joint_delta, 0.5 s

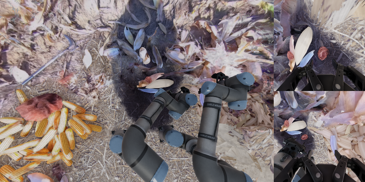R joints -114 -81 -106 -91 97 -15, 311 -458 253, -8 16 -98, -17 -98 -14, 87. L joints -138 -106 -107 -55 104 7, 322 -246 89, 19 14 -97, -80 -56 -24, 74. Camera 214 93 1144, 17 -6 -98, -8 -100 4

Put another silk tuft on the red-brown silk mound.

R500500500500500500501 L488486498516515484501
